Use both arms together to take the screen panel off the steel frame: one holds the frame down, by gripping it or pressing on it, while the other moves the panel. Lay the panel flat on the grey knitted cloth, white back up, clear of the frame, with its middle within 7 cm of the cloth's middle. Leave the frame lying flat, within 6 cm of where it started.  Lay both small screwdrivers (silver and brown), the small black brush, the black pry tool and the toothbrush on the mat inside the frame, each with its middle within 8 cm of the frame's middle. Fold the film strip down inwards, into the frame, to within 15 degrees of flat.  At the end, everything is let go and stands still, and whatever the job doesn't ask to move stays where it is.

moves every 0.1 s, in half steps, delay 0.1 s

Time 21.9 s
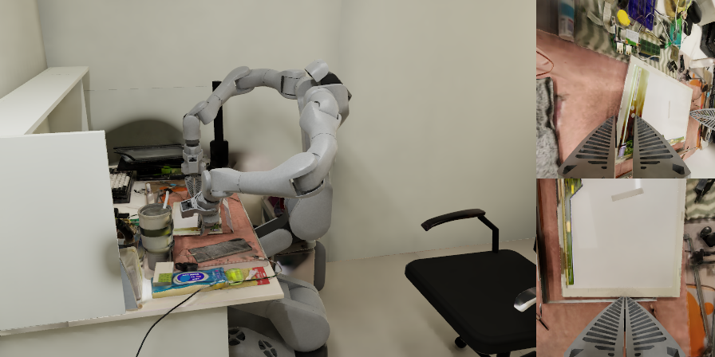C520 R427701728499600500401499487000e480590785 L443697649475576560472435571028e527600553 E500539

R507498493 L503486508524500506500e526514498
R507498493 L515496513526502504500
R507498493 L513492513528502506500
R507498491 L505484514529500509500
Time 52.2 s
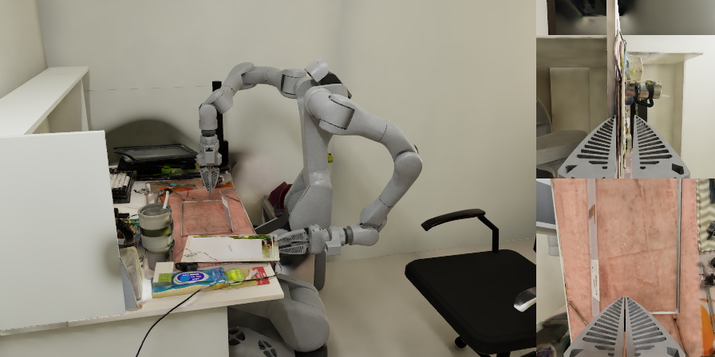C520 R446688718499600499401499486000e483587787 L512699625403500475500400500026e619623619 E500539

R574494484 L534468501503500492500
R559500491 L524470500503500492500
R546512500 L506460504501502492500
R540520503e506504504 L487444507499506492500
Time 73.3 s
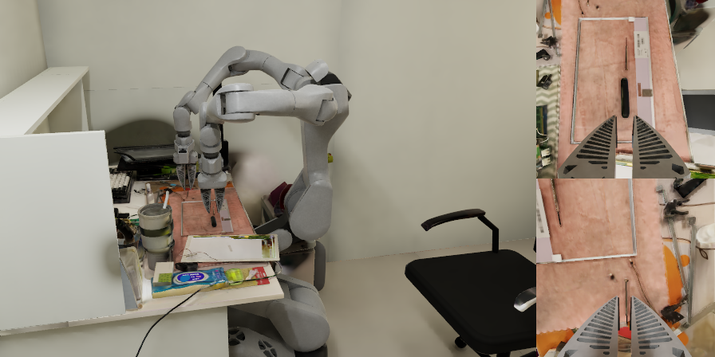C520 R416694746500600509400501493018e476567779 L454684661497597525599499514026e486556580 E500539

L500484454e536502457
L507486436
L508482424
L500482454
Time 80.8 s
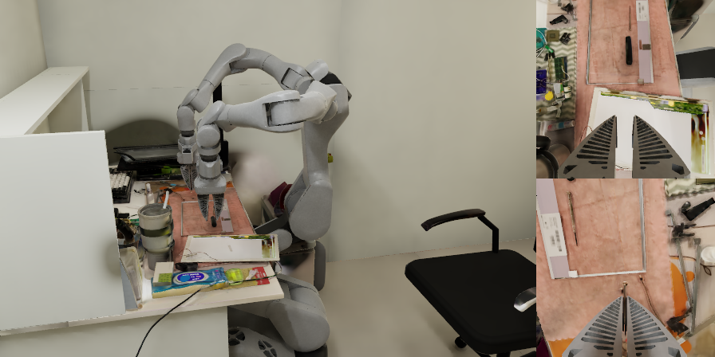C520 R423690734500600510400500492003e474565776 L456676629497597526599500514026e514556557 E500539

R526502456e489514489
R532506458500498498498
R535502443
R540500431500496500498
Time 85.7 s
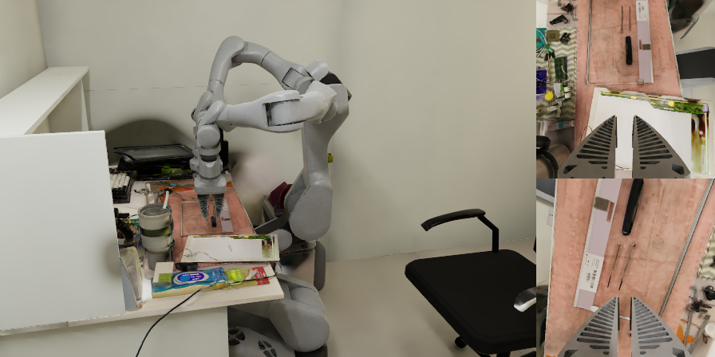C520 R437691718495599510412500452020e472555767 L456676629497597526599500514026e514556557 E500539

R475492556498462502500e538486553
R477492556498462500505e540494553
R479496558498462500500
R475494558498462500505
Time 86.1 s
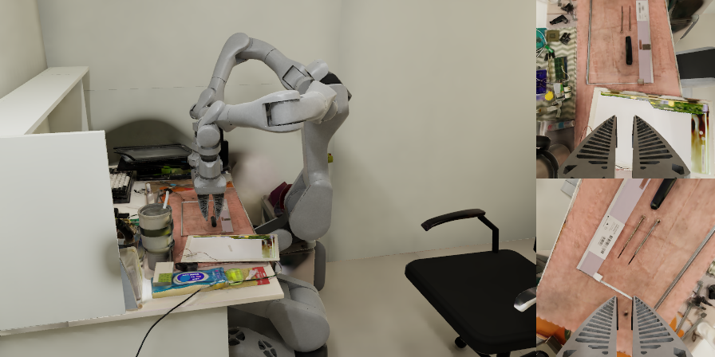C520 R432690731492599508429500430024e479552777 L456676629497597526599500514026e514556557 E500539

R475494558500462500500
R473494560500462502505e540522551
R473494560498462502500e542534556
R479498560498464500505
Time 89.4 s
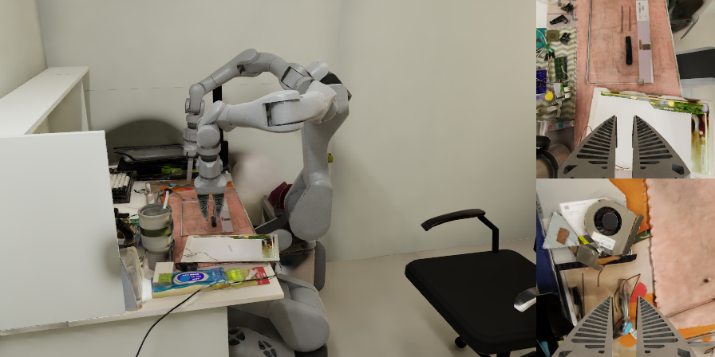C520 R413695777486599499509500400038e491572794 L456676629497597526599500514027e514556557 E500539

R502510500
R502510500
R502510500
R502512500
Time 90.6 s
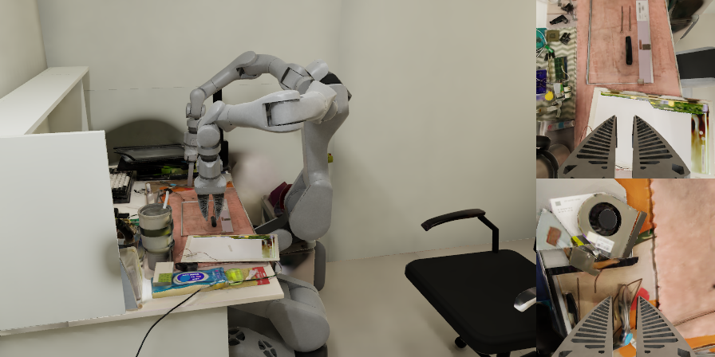C520 R414700777486599498509500400038e491574793 L456676629497597526599500514027e514556557 E500539

R498504500
R500504502
R500504502
R500506502
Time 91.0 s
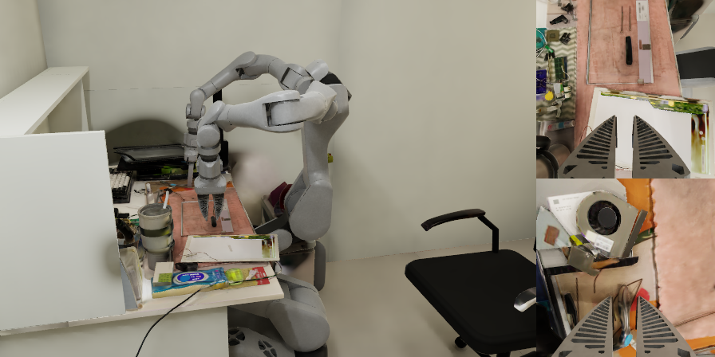C520 R414701777486599498509500400038e490574793 L456676629497597526599500514027e514556557 E500539

R500506502
R500504502
R498504500
R498506500
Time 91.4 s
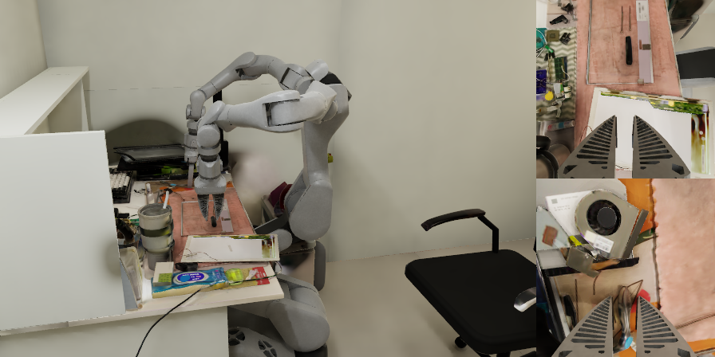C520 R414702777486599499509500400038e490575793 L456676629497597526599500514027e514556557 E500539

R500506500
R500500500
hold
R500498500
R502496500
R502496500
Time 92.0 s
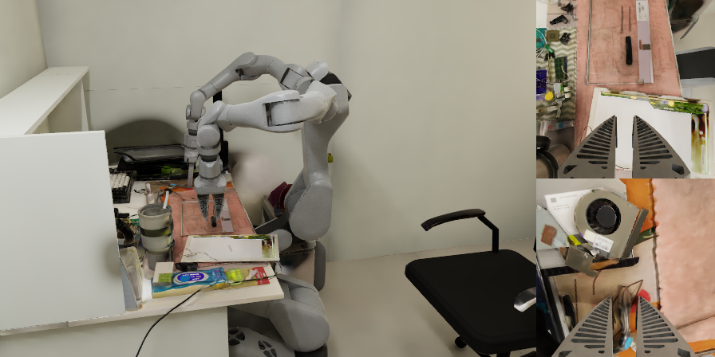C520 R414702776486599498509500400038e490575793 L456676629497597526599500514027e514556557 E500539

R502496502
R502498504
R502502504
R504502504500500500462
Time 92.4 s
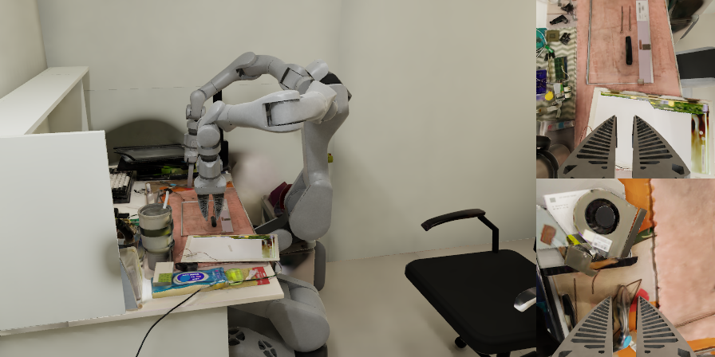C520 R414702776486599498509500400038e490575793 L456676629497597526599500514027e514556557 E500539

R504502504500500500462
R502500502500500500481
R504500502500500498481
R504500502500500498481
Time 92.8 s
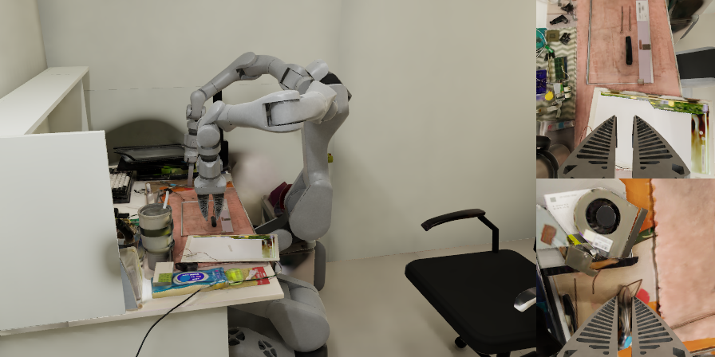C520 R413702776485599498509499400020e490575793 L456676629497597526599500514027e514556557 E500539

R504502502
hold
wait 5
R507472493
R511444485
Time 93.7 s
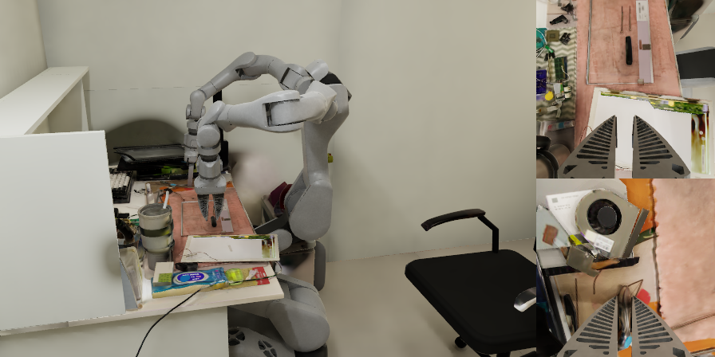C520 R415701776487599498509500400020e491574794 L456676629497597526599500514027e514556557 E500539

R505442462500508502490
R505456442500518504490
R502470446502516504490
R501480444502516502490
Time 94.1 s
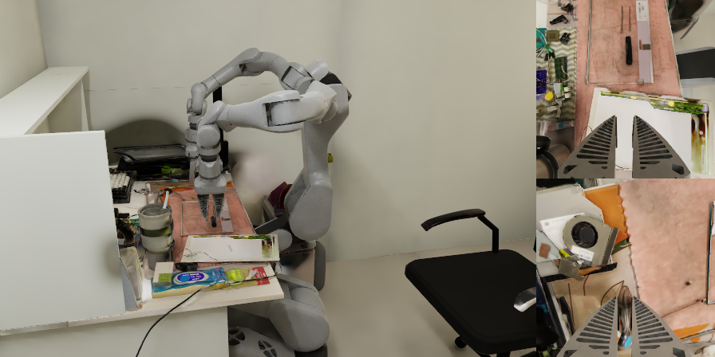C520 R418693767487599500500500400020e493571794 L456676629497597526599500514027e514556557 E500539

R501490436500522502490
R502494430502522504490e494508498
R498494454502514504490e496512500
R506500452500516500490
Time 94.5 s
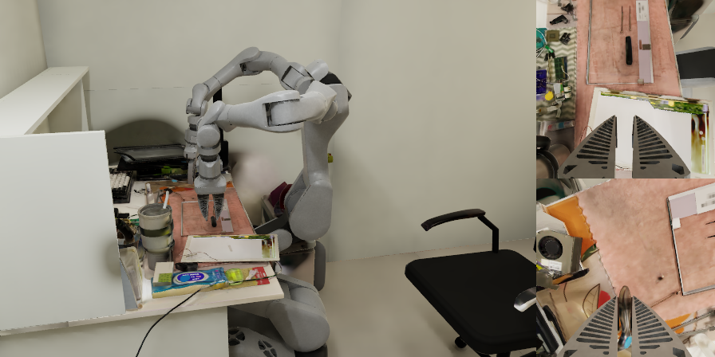C520 R419691756486599502488500401020e492570794 L456676629497597526599500514027e514556557 E500539

R507498438500522500490
R506496426500522502490
R504498452500514502490
R504498452502514502490
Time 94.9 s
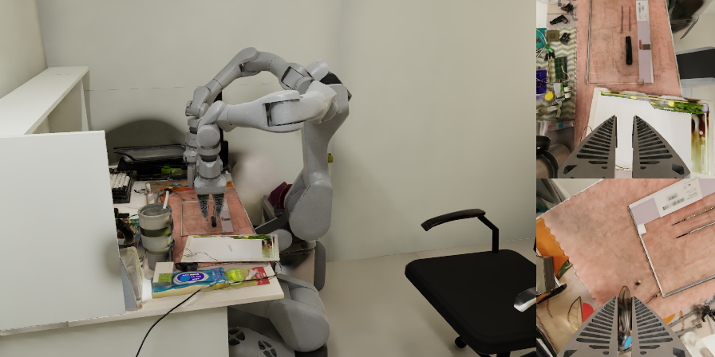C520 R422691744487599503473499404020e488570791 L456676629497597526599500514027e514556557 E500539

R505496436502520502490
R508496424500524502490e466510473
R506498452502516500490e477510482
R510504457502516500490
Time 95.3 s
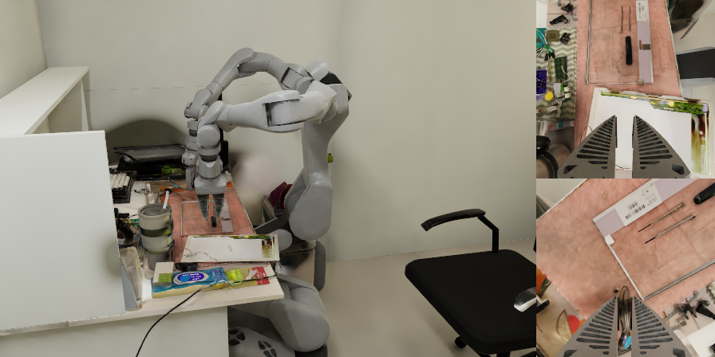C520 R423691732487599505460500408020e483571787 L456676629497597526599500514027e514556557 E500539

R509500439500520500490
R512498427500522500490
R508500452502514500490
R508500452502514500490
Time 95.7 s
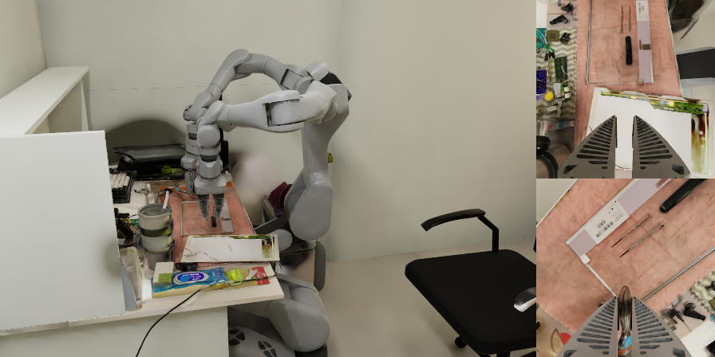C520 R425691720488599507449500414020e477572780 L456676629497597526599500514027e514556557 E500539

R509498439500520502490
R512498429502524502490
R510500453502516500490e470496453
R510500453502514500490
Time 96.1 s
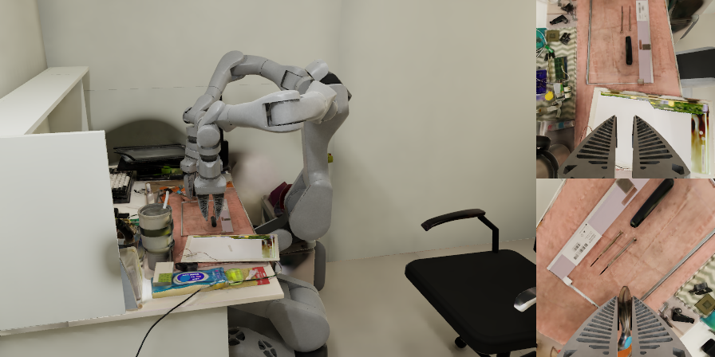C520 R428691709489599508437500422020e470573771 L456676629497597526599500514027e514556557 E500539

R505496440502520502490
R506496424500524502490
R508502452500516500490
R508502452500514500490
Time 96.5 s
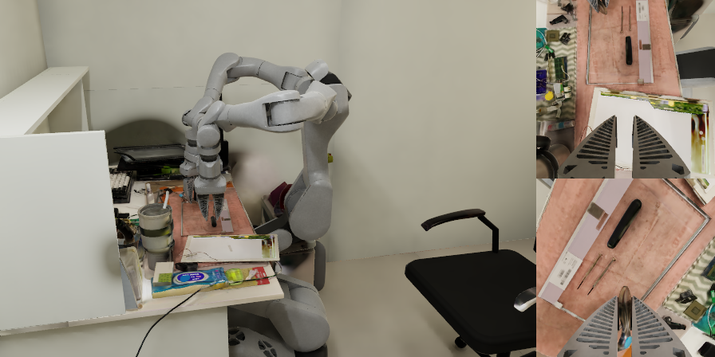C520 R430690698490599510427500431020e465574760 L456676629497597526599500514027e514556557 E500539

R509498437500520500490
R512498427502524500490
R510500453502516500490e485506443
R510504453502516500490
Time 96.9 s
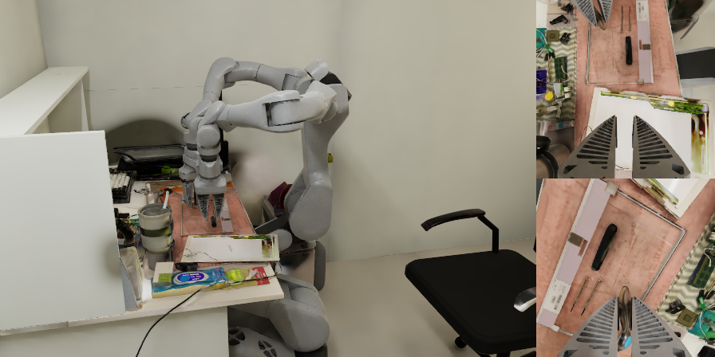C520 R432690686493599511419501442020e461578749 L456676629497597526599500514027e514556557 E500539

R504504446500518502490
R507504440500516502490
R507504468500510500490
R503516484
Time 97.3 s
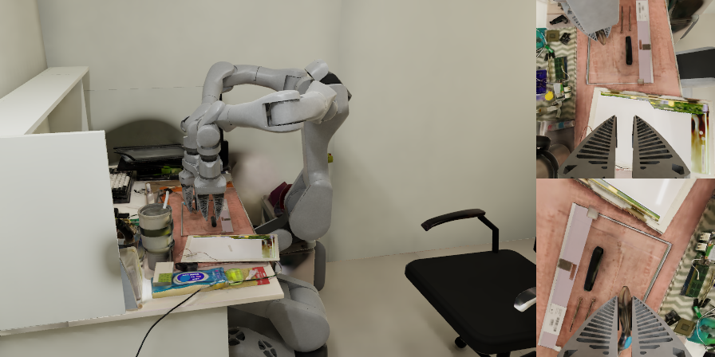C520 R433691677493599512413500450020e460581740 L456676629497597526599500514027e514556557 E500539

R501524492
R501526492500504502490
R497522494
R498510496e499502490
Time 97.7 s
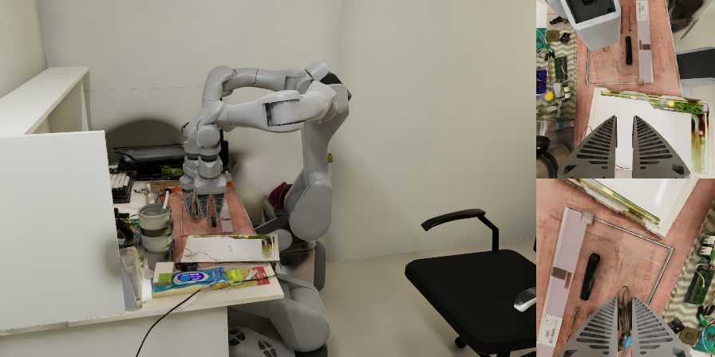C520 R434696676493599512412500452020e460584738 L456676629497597526599500514027e514556557 E500539

R496508496e499496492
R494508500
R494506500
R498506500
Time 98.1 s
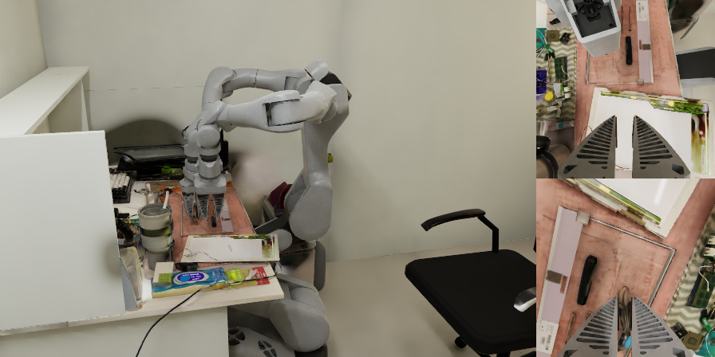C520 R433698675493599512412500452020e460585737 L456676629497597526599500514027e514556557 E500539

R498508500
R498510500
R498510500
R498506500
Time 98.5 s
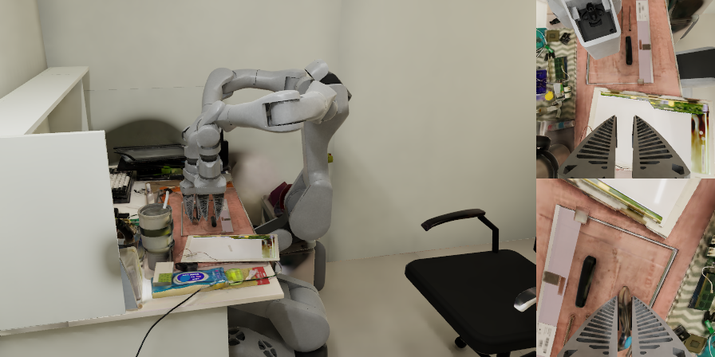C520 R434700675493599512412500452020e460586736 L456676629497597526599500514027e514556557 E500539

R496502500
R494500500
R494498500
R496498500
R496498500
hold
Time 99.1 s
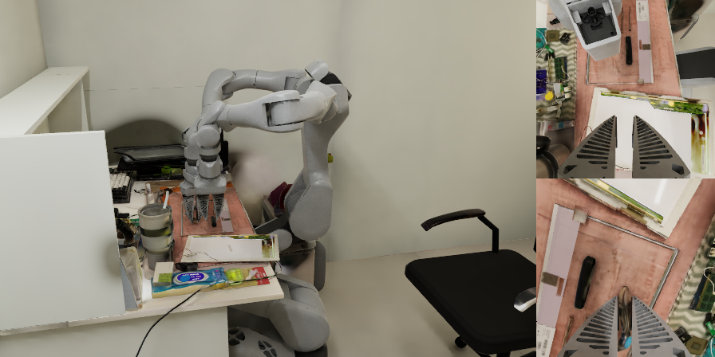C520 R434700675493599512412500452020e460586736 L456676629497597526599500514027e514556557 E500539

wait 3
R500500500500500500514
R500500500500500500513
R500500500500500500512
hold
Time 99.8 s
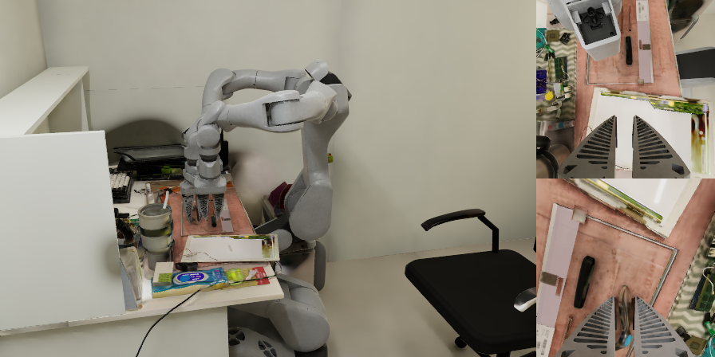C520 R433700675493599512412499452030e460586736 L456676629497597526599500514027e514556557 E500539

hold
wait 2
R500472500
R498444500
R484440505500486502500
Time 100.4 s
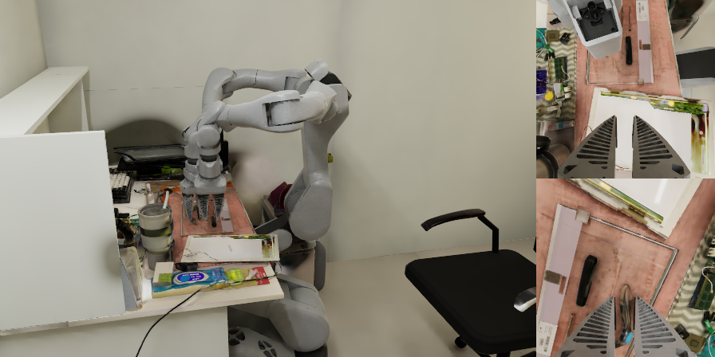C520 R434696675493599513412500452030e460583737 L456676629497597526599500514027e514556557 E500539

R471452510500472502500
R465472515500464502500
R461486515500462504500
R462494517502462504500
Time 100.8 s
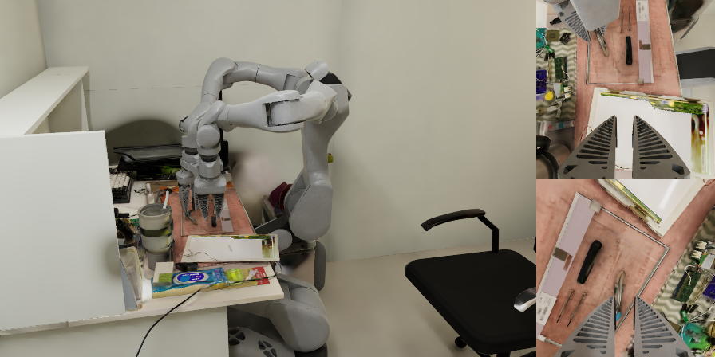C520 R428690677489599511424498436030e460576741 L456676629497597526599500514027e514556557 E500539

R464494517502460504500
R464494517500460502500
R464494517500460502500
R460494517500462504500
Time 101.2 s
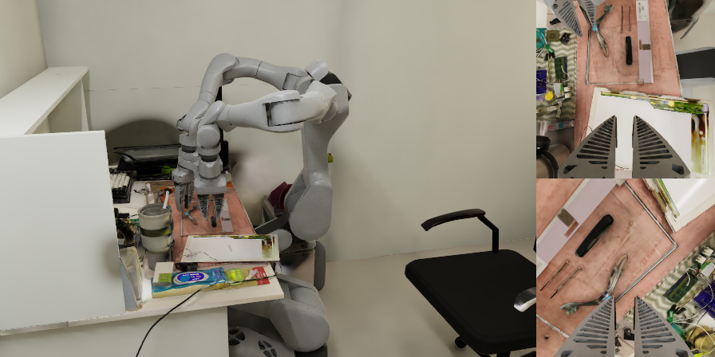C520 R420690681483598508448497415030e461571748 L456676629497597526599500514027e514556557 E500539

R463494515500462504500
R463494515500462504500
R462496517500460502500
R462496517500460502500
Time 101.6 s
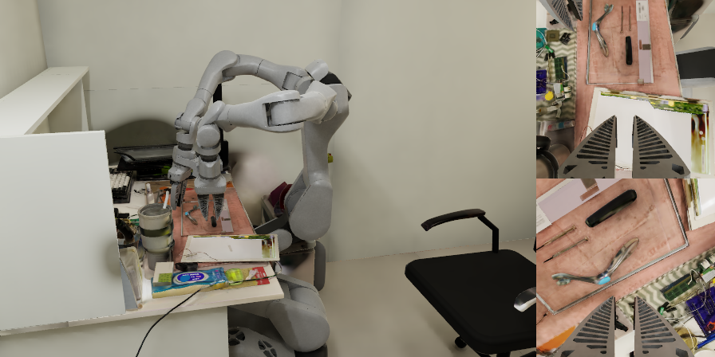C520 R413689684478598502474497403030e462569753 L456676629497597526599500514027e514556557 E500539

R462496519500462504500
R462496519502462504500
R464496519502462502500
R464496517500462502500
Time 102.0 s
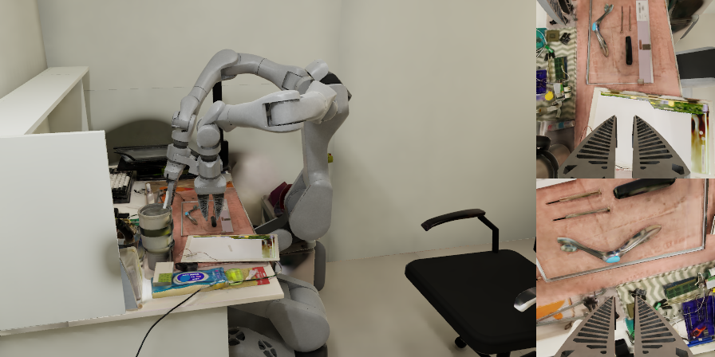C520 R405689687476597497502497400030e463568756 L456676629497597526599500514027e514556557 E500539

R464496519500462502500
R466496521502462502500
R466496521502462502500
R466498521502462502496e500514504
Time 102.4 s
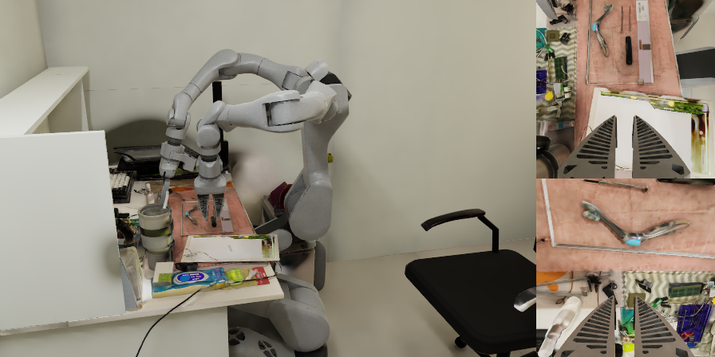C520 R398688691475596490530498405030e464569757 L456676629497597526599500514027e514556557 E500539

R468500521502462502500e498518502
R474506518500464500500
R477508516500468500500
R483508509500478500500
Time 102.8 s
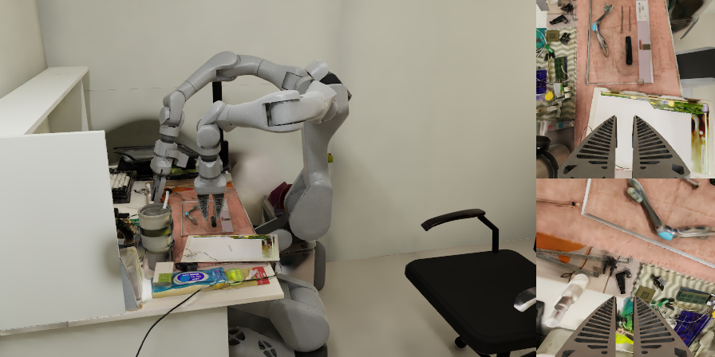C520 R390688694476596484555500416026e463571757 L456676629497597526599500514027e514556557 E500539

R494514505500488500500
R500520504500492500500
R500520504
R500516504500498498500
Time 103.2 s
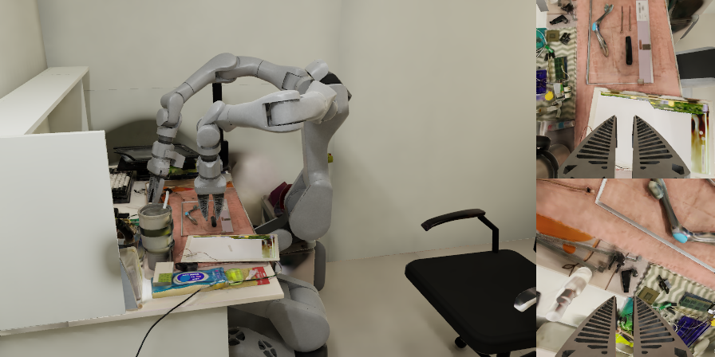C520 R389690695476595482560500420026e463572756 L456676629497597526599500514027e514556557 E500539

R498514504500496498500
R500516504
R501516506502498500500
R501514506502498500500
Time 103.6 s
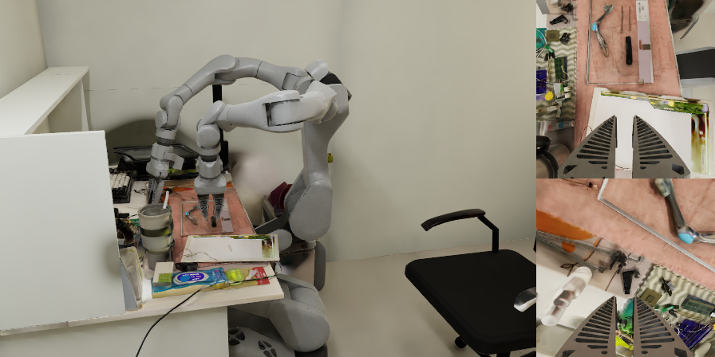C520 R388692695477596482562500421026e463574756 L456676629497597526599500514027e514556557 E500539

R500512504
R502508502
R502504502
R502504502
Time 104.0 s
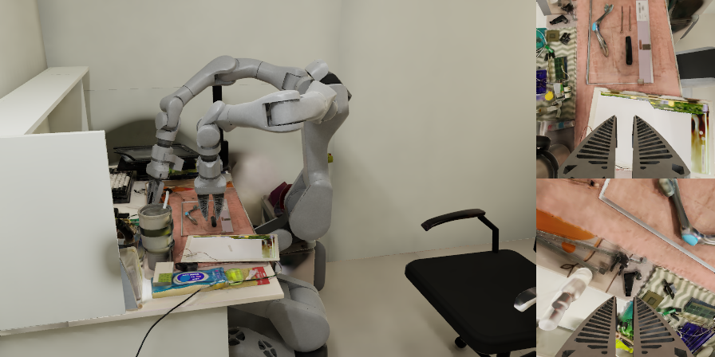C520 R388693695477596482563501422026e463574755 L456676629497597526599500514027e514556557 E500539

R502504502
R502504502
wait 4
R500504498
R502508498
R502510498
R502510498
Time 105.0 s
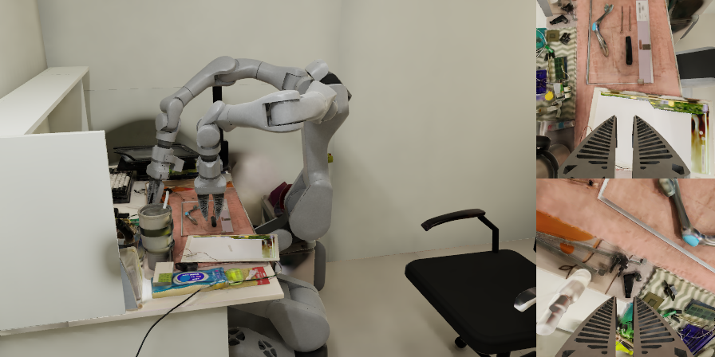C520 R388695695477596482563500422026e463575755 L456676629497597526599500514027e514556557 E500539

R502510498
R502510500500500500500
R500510500
R500510500
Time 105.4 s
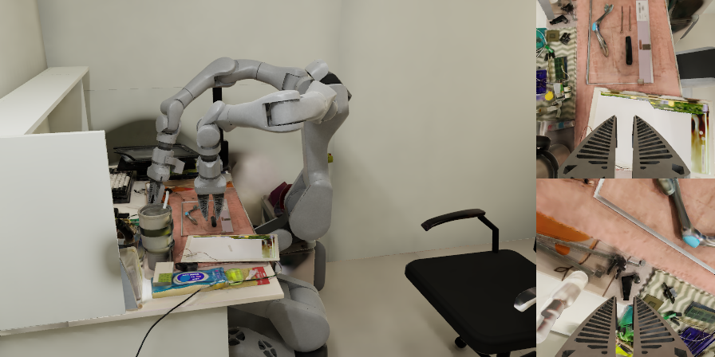C520 R389697695477596482563500422026e462576755 L456676629497597526599500514027e514556557 E500539

R500510500
R500510500
R500510502
R498510502
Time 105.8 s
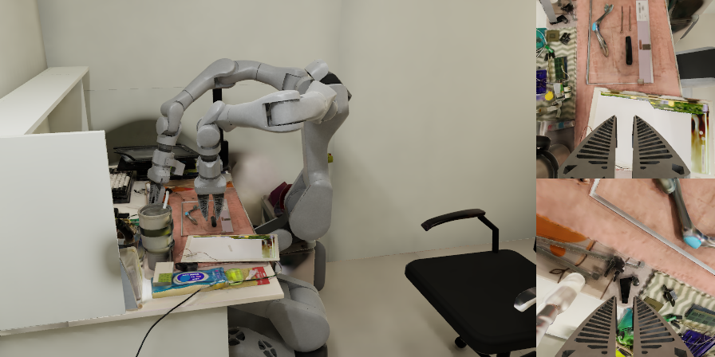C520 R389698694477596481563500422026e462577755 L456676629497597526599500514027e514556557 E500539

R498510502
R498508502
R498508504
R498506504
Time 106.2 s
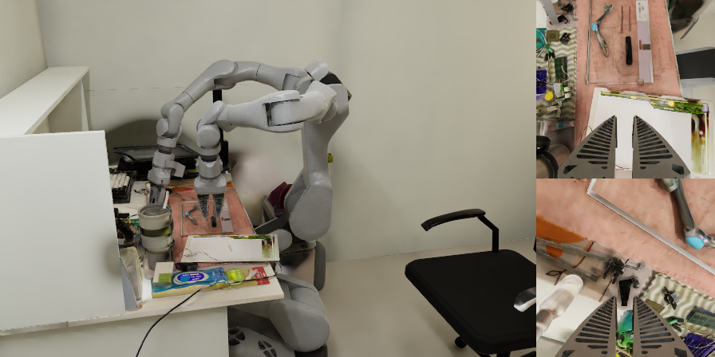C520 R389700694477596482563500422026e462578754 L456676629497597526599500514027e514556557 E500539

R498506502
R498506502
R498506502
R500504502
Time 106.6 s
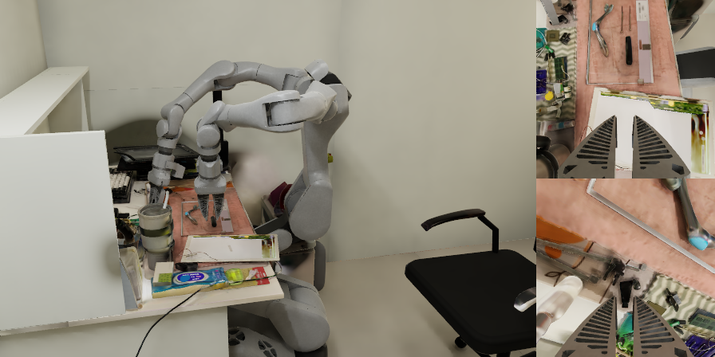C520 R389701694477596482563500422026e462579754 L456676629497597526599500514027e514556557 E500539

R500504502
R500506502
R500508502
R498506502
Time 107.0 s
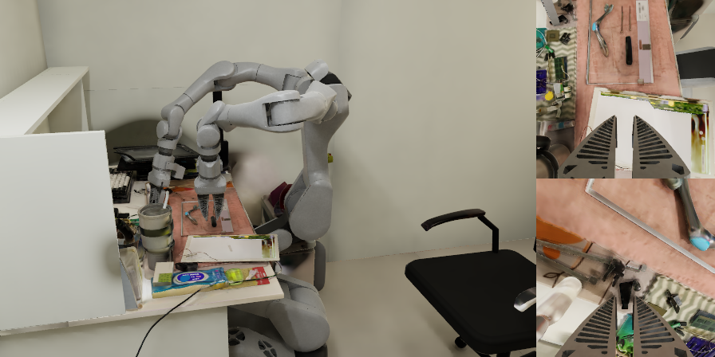C520 R389702694477596482563500422026e462579754 L456676629497597526599500514027e514556557 E500539

R500500500
hold
R500498500
R500496500
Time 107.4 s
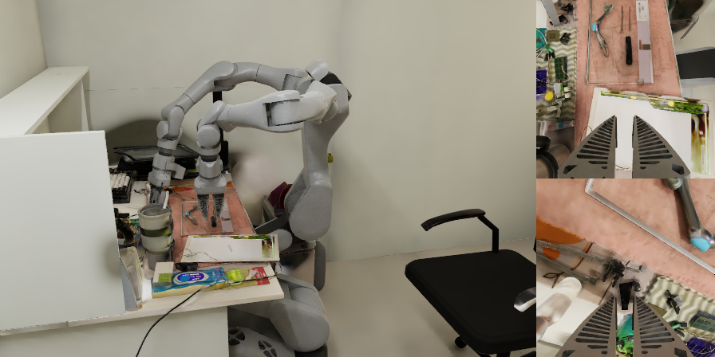C520 R389702694477596482563500422026e462579754 L456676629497597526599500514027e514556557 E500539

R502494502
R502496502
R498496502
R496498502
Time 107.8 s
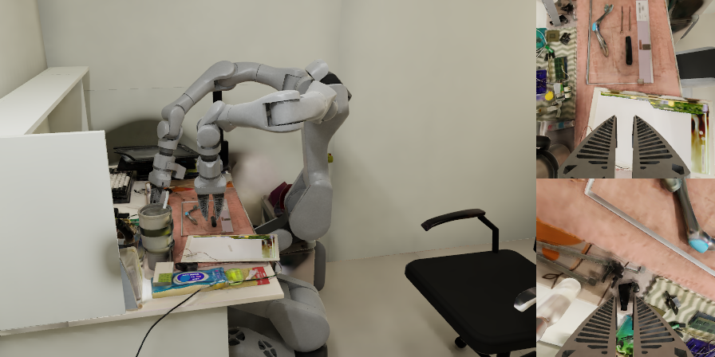C520 R390702694477596482563500422026e462579754 L456676629497597526599500514027e514556557 E500539

R498498502500500500474
R498498500500500500474
R498498500500500500492
R498498502500500500492
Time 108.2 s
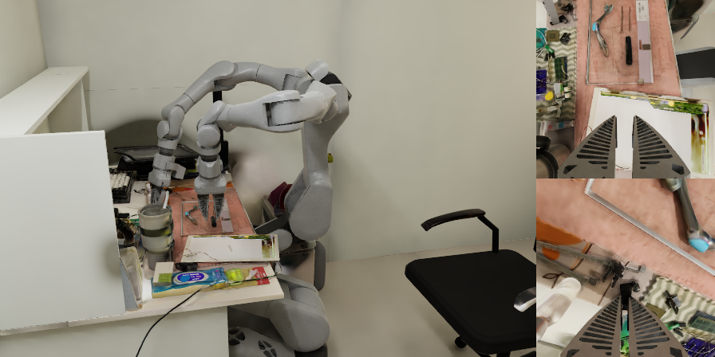C520 R390702694477596482563500422009e462578755 L456676629497597526599500514027e514556557 E500539

R500500502500500500492
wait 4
R500472500
R500446500
R521442492500488500492
R542450479498476500492
R560470475498466500492
